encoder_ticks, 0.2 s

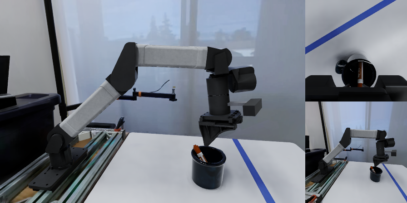R joints 10 139 136 -79 8 39, 458 82 133, 15 -11 -98, -50 -86 2, 30. Camera 375 -425 403, -17 95 -28, 99 17 -2
2157,3633,3595,1144,2135,2494,30

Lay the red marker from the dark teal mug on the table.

2138,3693,3622,1125,2130,2488,30
